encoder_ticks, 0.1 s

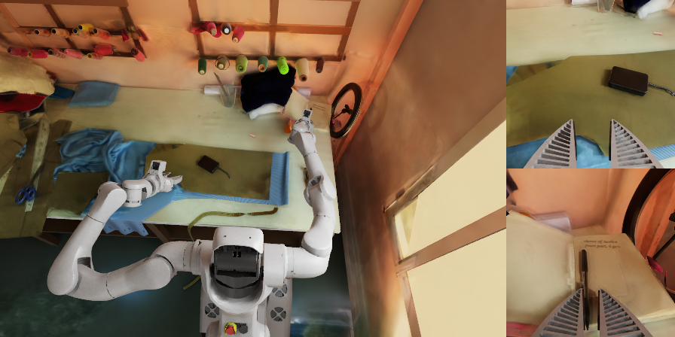R joints 9 -20 -43 -49 69 -32 -44, 867 -306 36, 76 -29 -59, -35 -94 1, 19. L joints 111 68 -76 -136 -119 63 34, 419 345 120, 63 -12 -76, -19 -98 0, 47. Camera -188 -49 1220, 52 3 -85, 6 -100 0
2148,1825,1557,1489,2834,1688,1551,19,3308,2824,1182,496,693,2764,2435,47

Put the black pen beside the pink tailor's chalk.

2138,1811,1565,1470,2842,1680,1551,20,3308,2824,1182,496,693,2764,2435,49
